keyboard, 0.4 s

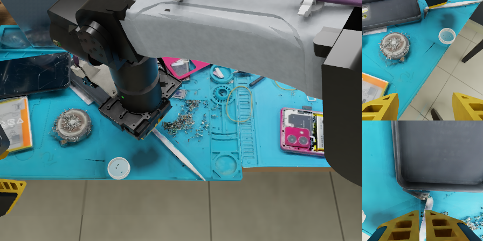R -53 510 255, 2 100 -1, 62 -1 79, 1. L -220 443 157, 57 71 42, 58 1 -81, 46. Camera 537, 0 89 46, 100 0 0

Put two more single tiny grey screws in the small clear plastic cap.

R> a19 r2 s29 e13 x1 L> x1
